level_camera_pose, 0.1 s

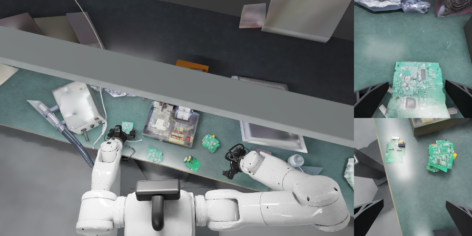R 270 1156 145, -26 95 16, 52 0 86, 89. L -293 1314 368, 11 73 68, 99 -7 -9, 90. Camera 1344, 1 95 31, 100 -1 0
R567789286474595516552500586089 L427828342511573568599493491090

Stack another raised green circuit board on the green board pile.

R567789286474595516552500586090 L427829342511573568599493491090
